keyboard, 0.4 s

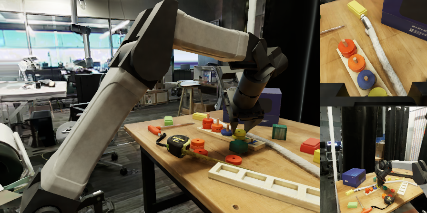R 224 197 578, 3 72 70, 100 -5 1, 32. Camera 234, 0 20 98, 100 2 0

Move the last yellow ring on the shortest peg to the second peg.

> r1 z19
